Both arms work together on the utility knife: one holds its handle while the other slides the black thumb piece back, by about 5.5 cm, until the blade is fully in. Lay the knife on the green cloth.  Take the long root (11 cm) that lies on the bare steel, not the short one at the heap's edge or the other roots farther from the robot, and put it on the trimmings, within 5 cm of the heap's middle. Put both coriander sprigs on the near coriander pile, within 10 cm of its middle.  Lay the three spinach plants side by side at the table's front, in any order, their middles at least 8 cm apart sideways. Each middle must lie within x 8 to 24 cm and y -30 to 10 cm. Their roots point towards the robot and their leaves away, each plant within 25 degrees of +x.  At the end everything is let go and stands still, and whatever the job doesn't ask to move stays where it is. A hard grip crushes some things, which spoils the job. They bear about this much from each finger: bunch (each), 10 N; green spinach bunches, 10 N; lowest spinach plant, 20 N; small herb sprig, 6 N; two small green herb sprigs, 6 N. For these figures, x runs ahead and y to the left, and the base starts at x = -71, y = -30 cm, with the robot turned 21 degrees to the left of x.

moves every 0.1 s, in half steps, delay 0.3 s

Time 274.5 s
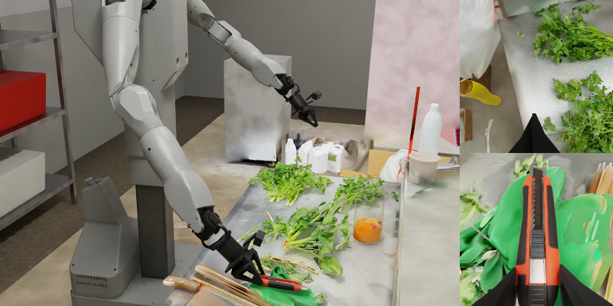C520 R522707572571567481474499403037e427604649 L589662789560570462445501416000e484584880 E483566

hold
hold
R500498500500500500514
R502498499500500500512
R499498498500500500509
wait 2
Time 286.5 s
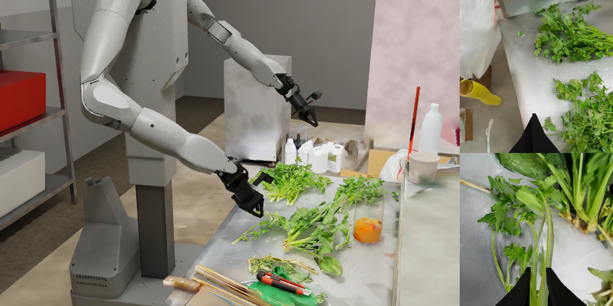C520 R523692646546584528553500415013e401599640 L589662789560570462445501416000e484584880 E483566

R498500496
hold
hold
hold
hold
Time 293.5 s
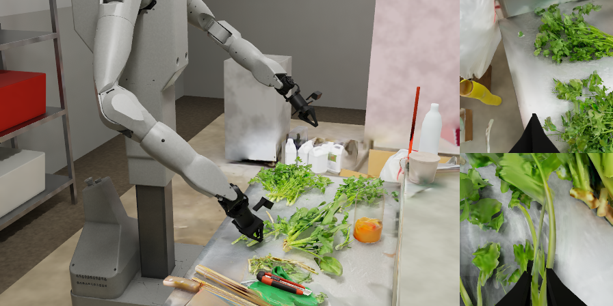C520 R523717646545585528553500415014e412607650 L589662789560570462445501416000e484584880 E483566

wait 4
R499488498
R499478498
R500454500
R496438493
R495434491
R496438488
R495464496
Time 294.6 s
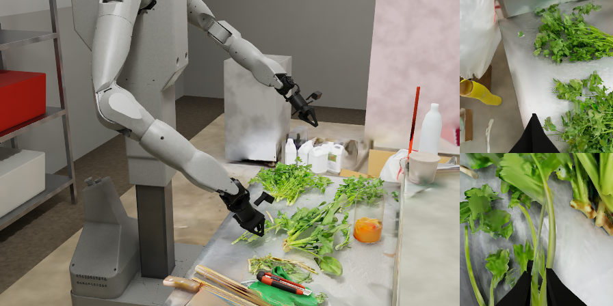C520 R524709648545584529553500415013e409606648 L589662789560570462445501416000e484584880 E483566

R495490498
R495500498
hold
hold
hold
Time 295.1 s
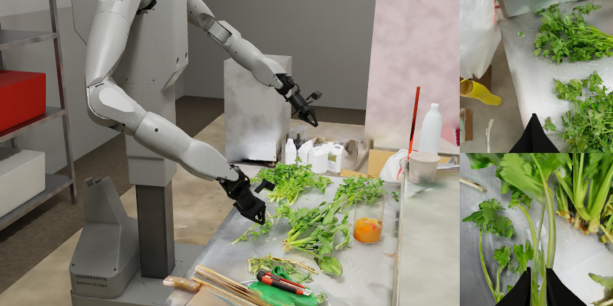C520 R524701645546584528553499415013e405602644 L589662789560570462445501416000e484584880 E483566

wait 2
R505492522501498497500
R511486546503496496500
R521478584504492495500
R528474610504488495500
R533472623506486495500
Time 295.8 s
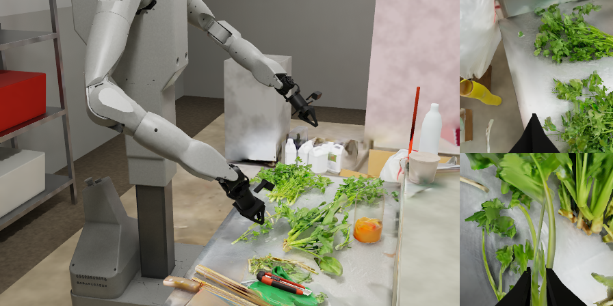C520 R525700648546584529554499416013e405603645 L589662789560570462445501416000e484584880 E483566

R534474620505486493500
R537476614504488491500
R540480615504488491500
R537486618505488493500
R538490620506488495500
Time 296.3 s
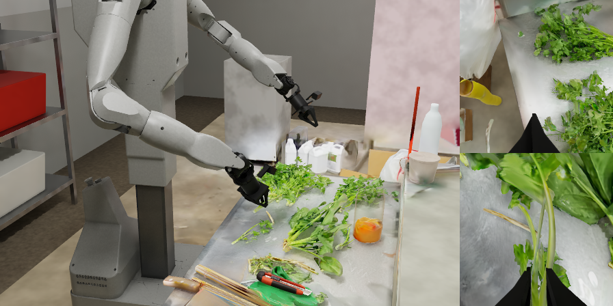C520 R530696676546581537562501422013e407607650 L589662789560570462445501416000e484584880 E483566

R540490619505488493500
R542490618505488493500
R541490616505488493500
R539490617505488493500
R542488618504488491500
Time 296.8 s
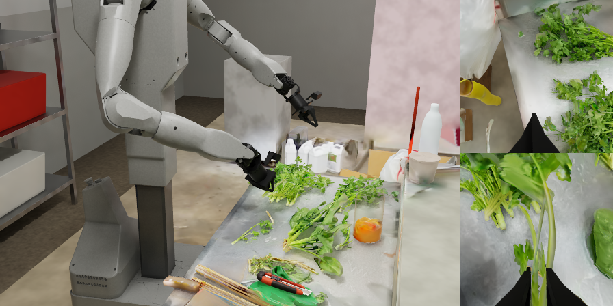C520 R537695704545577545570501429013e414613660 L589662789560570462445501416000e484584880 E483566

R542488618504488491500
R536502603505490493500
R531516590505492493500
R521530548
R511538517
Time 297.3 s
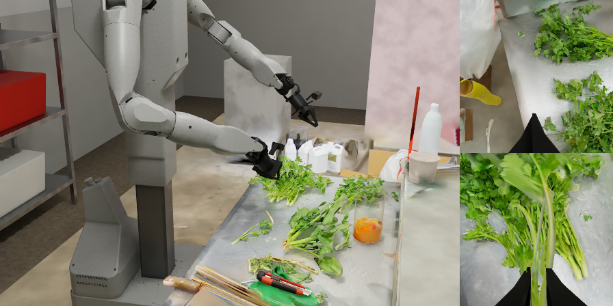C520 R545695732543573553577501436013e423618672 L589662789560570462445501416000e484584880 E483566

R504532500
R503524494
R506506499
R510496502
R509492504
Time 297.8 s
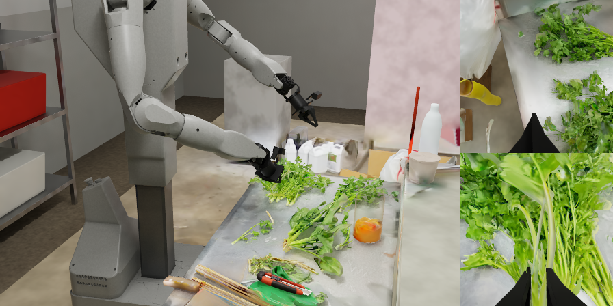C520 R546705738543572555578501437013e428619680 L589662789560570462445501416000e484584880 E483566

R508492503
R505494502
R505494502
R505494502
R504494503
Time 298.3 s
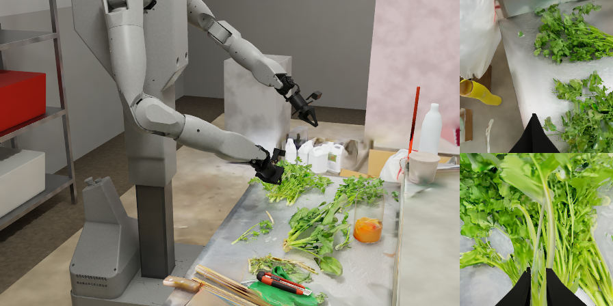C520 R546705738543572554578500437013e428619680 L589662789560570462445501416000e484584880 E483566

R501496502
hold
hold
R500498500500500500519
R500498500500500500519
R500498500500500500511
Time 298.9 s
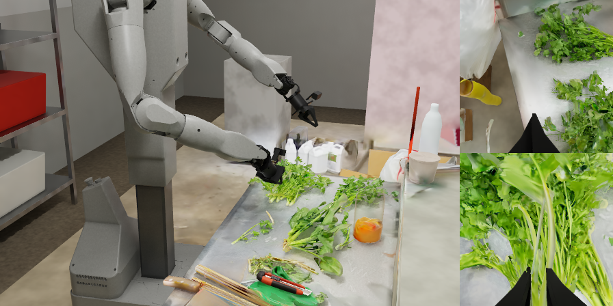C520 R547704738544572554578500438017e428619680 L589662789560570462445501416000e484584880 E483566

hold
hold
hold
R500478500
R500454500
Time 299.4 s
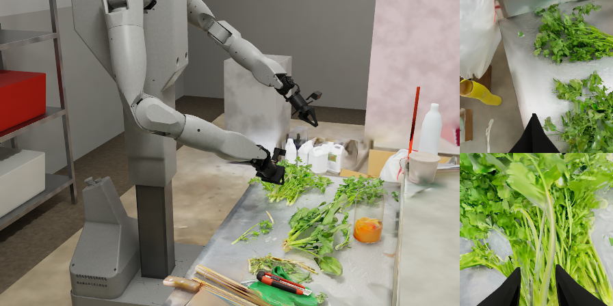C520 R547704738544572554578500438031e428619680 L589662789560570462445501416000e484584880 E483566

R497426495499504503500
R494412480496510505500
R475442439497512506500
R455476410497512506500
R440510385493514508500
R435520380492514511500
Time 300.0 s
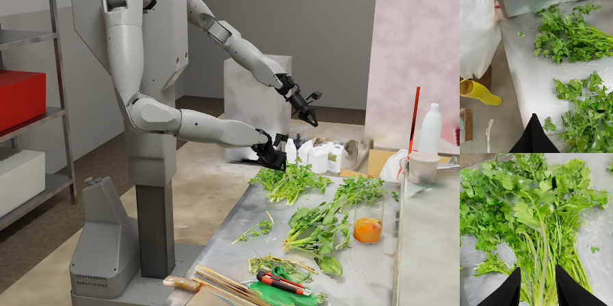C520 R548686737546572552575499434031e423618674 L589662789560570462445501416000e484584880 E483566

R439514387494514510500
R444508392495514507500
R445506391495514507500
R440510389496514509500
R440512389496514509500
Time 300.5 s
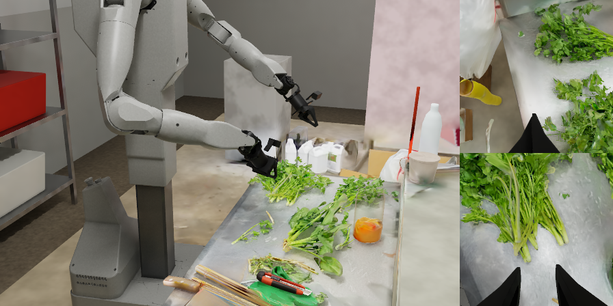C520 R536688710548577543567500425031e409614662 L589662790560570462445501416000e484584881 E483566

R443510390495514507500
R444508392495514507500
R442508393495514507500
R442508393495514507500
R442508393496512509500
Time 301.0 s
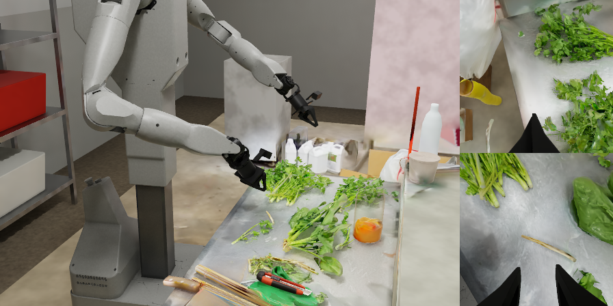C520 R524689684549581534557500418031e397608652 L589662790560570462445501416000e484584881 E483566

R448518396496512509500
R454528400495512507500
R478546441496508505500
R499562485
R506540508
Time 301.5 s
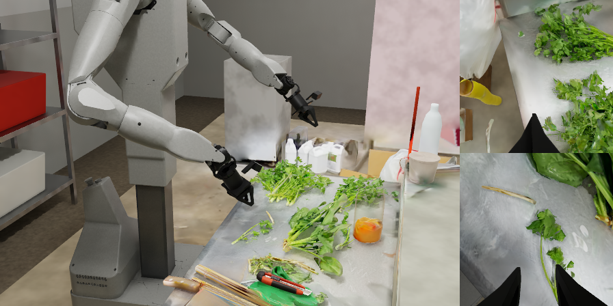C520 R513692658548584525547499412031e389602646 L589662790560570462445501416000e484584881 E483566

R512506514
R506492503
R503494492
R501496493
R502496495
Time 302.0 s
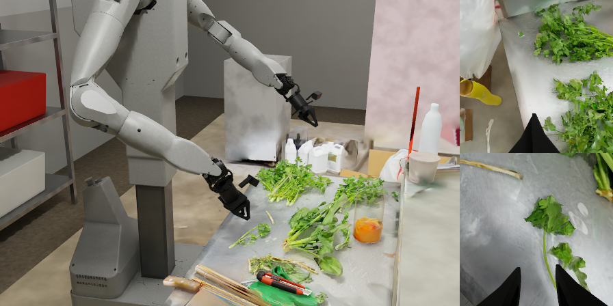C520 R512701657547585524546500411031e390604648 L589662789560570462445501416000e484584880 E483566

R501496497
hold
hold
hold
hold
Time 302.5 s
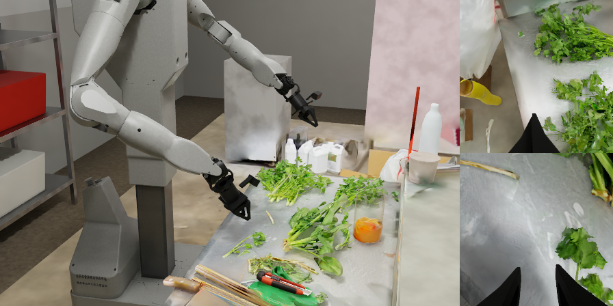C520 R512701656547585523545499411031e391603647 L589662789560570462445501416000e484584880 E483566

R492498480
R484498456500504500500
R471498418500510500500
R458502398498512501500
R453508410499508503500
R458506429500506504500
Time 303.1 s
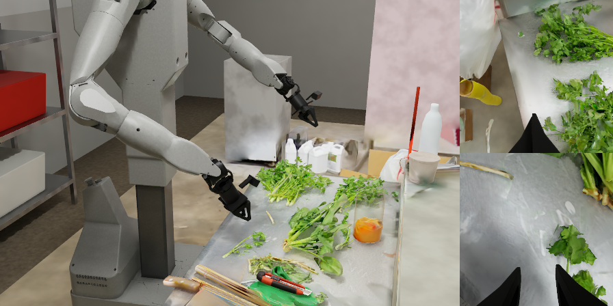C520 R512699648549584523543499410031e390602645 L589662789560570462445501416000e484584880 E483566

R478502466
R493500490
hold
R500498504
R498500505
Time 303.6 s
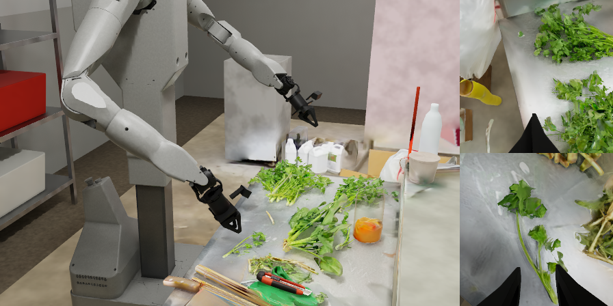C520 R504700632548585519538499408031e388598642 L589662789560570462445501416000e484584880 E483566

R498500505
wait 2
R511514508500498500500
R523530513500494500500
R540548524502490499500
R556552529501488497500
R551544521499492498500
R539532514
R520522508
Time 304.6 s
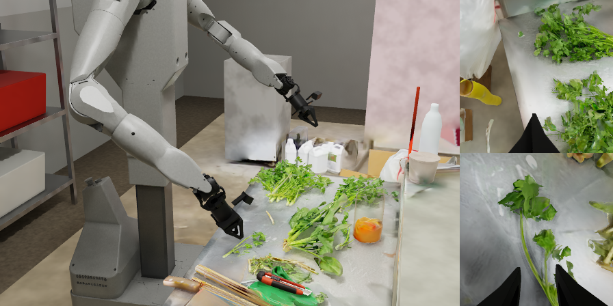C520 R508710636546586523544500410031e394602645 L589662789560570462445501416000e484584880 E483566

R505522502
R500514500
R501504502
R503498505
R504498503
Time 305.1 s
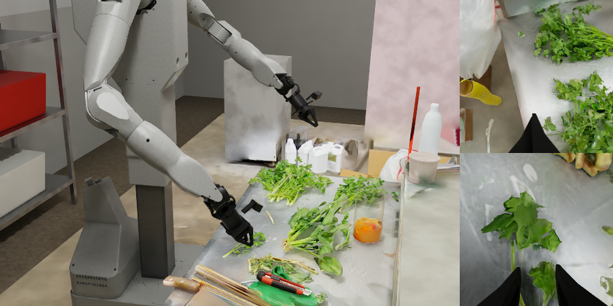C520 R513716637547585523545500411031e403606649 L589662789560570462445501416000e484584880 E483566

hold
R502498504
R501498502
hold
hold
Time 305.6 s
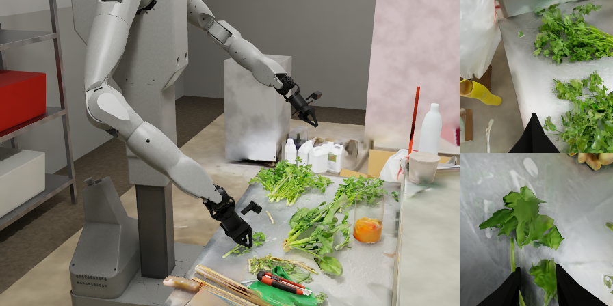C520 R513716638547585523545500411031e403606649 L589662789560570462445501416000e484584880 E483566

R501498502500498500495
R501498502500498500495
R500496500500500500493
R499498498499500498493
R497498499500500500493
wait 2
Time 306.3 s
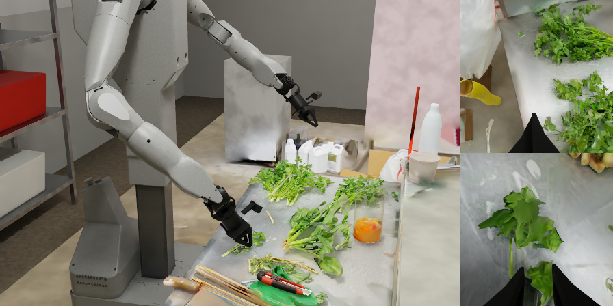C520 R513716638547585524546500411021e403606649 L589662789560570462445501416000e484584880 E483566

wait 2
R500488500
R502478499
R499456498
R496438493
R493432490
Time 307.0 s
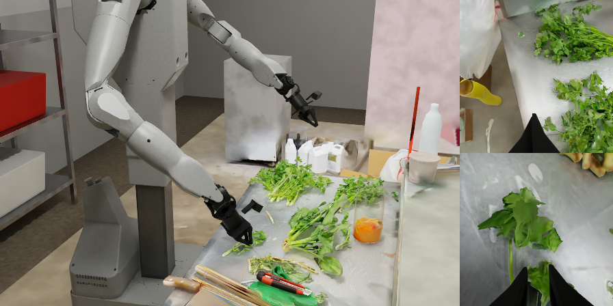C520 R514715640547585524547500412019e402605648 L589662789560570462445501416000e484584880 E483566

R494438492
R492466497
R495490498
R495500496
hold
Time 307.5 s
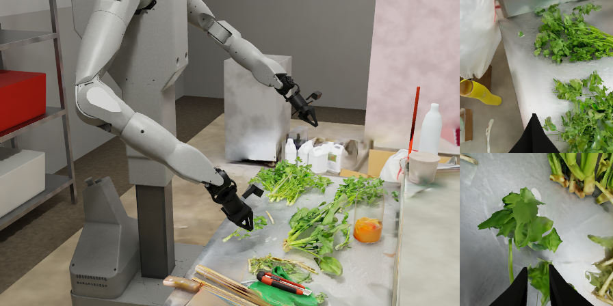C520 R514701639547585524547499412019e396601643 L589662789560570462445501416000e484584880 E483566

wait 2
R509494522502500499500
R523486544
R542476580502498495500
R554472607503496494500
R561470617505494493500
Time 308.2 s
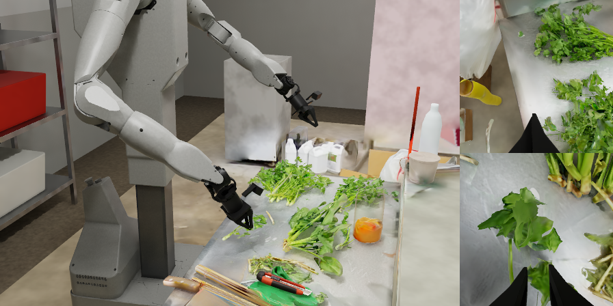C520 R516700642547585523546499411019e397602645 L589662789560570462445501416000e484584880 E483566

R566466614505494493500
R565470608503496494500
R565474608502496495500
R566480612503496494500
R566484614503496494500
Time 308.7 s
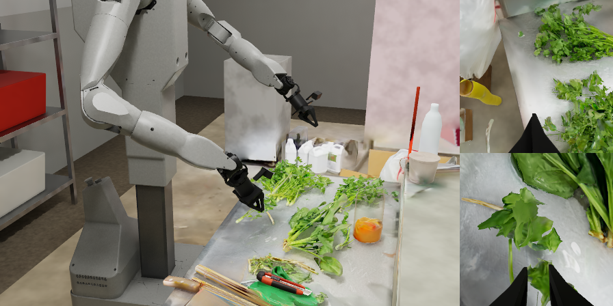C520 R527695666549583528549500413019e401608651 L589662789560570462445501416000e484584880 E483566

R566488612503496492500
R567488612503496494500
R565490611503496494500
R566490610503496494500
R567488612503496494500
